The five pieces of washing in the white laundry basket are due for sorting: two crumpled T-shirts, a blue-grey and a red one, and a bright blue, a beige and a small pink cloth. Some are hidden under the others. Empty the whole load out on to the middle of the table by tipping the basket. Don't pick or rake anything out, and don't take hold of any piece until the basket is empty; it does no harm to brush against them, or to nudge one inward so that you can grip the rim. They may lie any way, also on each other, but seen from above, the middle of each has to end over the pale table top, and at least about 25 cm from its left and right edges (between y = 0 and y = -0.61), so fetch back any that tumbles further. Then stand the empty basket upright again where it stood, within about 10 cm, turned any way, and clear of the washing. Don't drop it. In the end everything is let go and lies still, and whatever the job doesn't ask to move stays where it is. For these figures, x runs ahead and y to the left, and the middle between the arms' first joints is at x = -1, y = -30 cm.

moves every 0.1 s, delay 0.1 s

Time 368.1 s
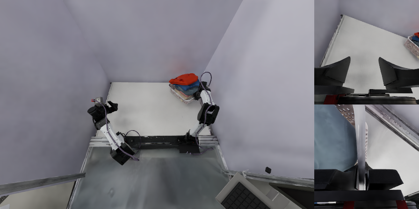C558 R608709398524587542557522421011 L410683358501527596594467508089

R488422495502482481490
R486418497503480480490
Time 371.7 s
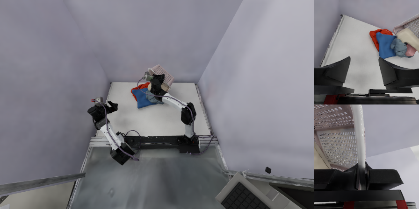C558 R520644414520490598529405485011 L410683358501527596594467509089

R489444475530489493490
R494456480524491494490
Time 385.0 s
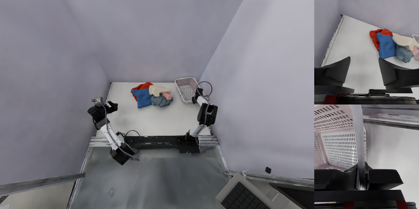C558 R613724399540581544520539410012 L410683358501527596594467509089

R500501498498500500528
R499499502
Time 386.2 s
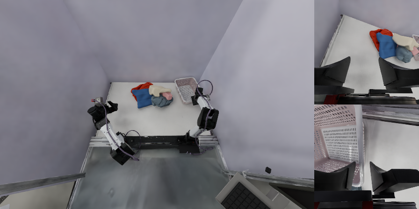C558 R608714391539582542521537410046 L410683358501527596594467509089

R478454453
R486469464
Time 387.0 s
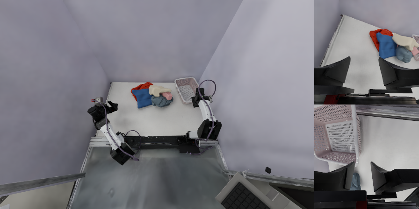C558 R602701378539582542520537409049 L410683358501527596594467509089

R500496503
R500497503
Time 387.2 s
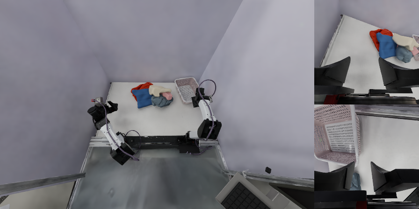C558 R602701378540582541519537409049 L410683358501527596594467509089

R499499502
hold
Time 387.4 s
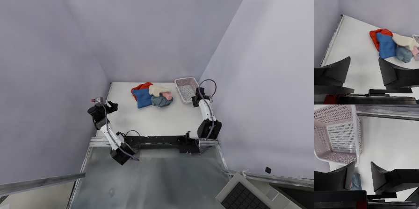C558 R602700378540582542519537409049 L410683358501527596594467509089

hold
hold
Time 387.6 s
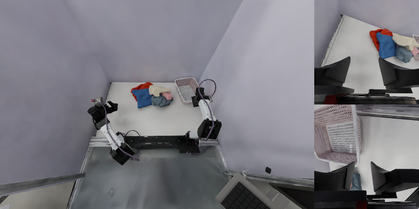C558 R602700379540582542519537409049 L410683358501527596594467509089

hold
hold
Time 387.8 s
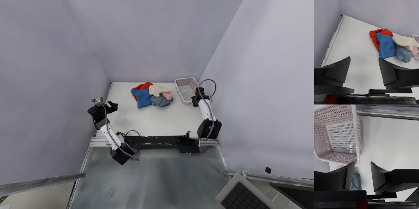C558 R602700379540582542519537409049 L410683358501527596594467509089

hold
hold
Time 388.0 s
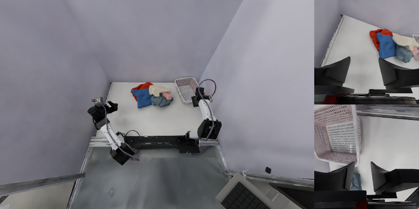C558 R602700379540582542519537409049 L410683358501527596594467509089

hold
hold
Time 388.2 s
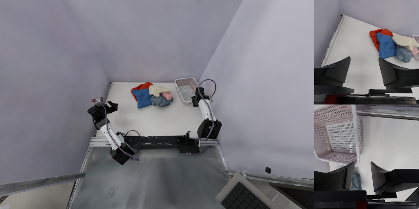C558 R602700379540582542519537409049 L410683358501527596594467509089

hold
hold
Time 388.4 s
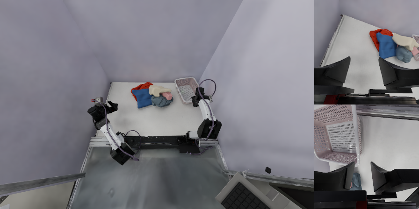C558 R602700379540582542519537409049 L410683358501527596594467509089

hold
hold
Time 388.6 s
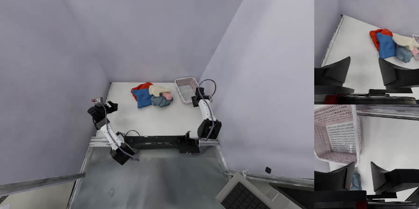C558 R602700379540582542519537409049 L410683358501527596594467509089

hold
hold
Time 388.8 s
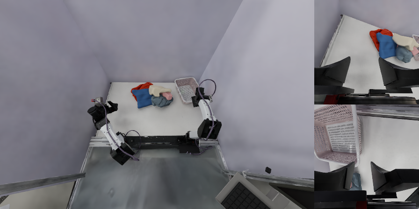C558 R602700379540582542519537409049 L410683358501527596594467509089

done
